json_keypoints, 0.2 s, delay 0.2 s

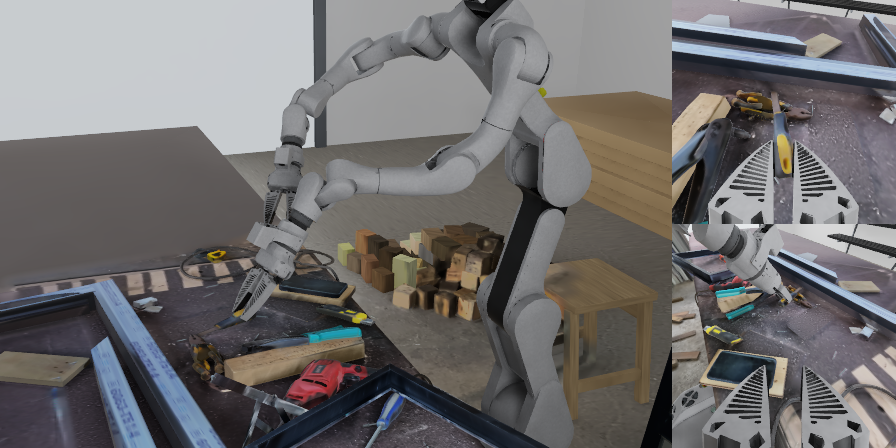R 494 -151 159, 34 59 -73, 87 -49 1, 51. L 665 137 71, 62 16 -77, 29 -96 3, 28. Camera 1011 1755 888, -32 -88 -34, -94 34 0
{"right": {"points": [453.4, -222.0, 247.3, 463.6, -133.7, 159.2, 525.1, -168.7, 159.7]}, "left": {"points": [591.4, 117.5, 163.3, 672.2, 113.9, 71.5, 658.2, 159.8, 69.9]}}

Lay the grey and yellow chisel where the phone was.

{"right": {"points": [453.3, -222.2, 247.1, 462.8, -133.6, 159.0, 525.7, -169.3, 159.5]}, "left": {"points": [546.0, 55.7, 142.8, 625.4, 55.2, 50.6, 613.3, 94.2, 49.0]}}
